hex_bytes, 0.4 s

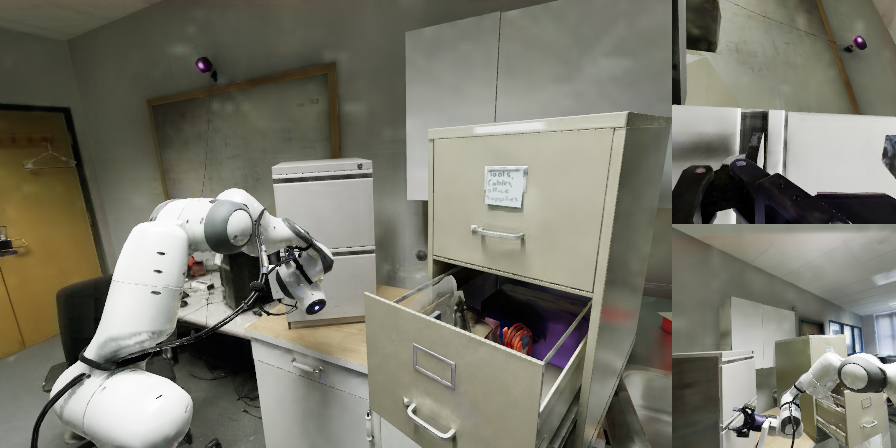R -218 375 1197, -38 -27 88, -1 -96 -29, 88. Camera 744, -1 23 97, 100 6 0

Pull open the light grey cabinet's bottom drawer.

7C57E689B800800800000
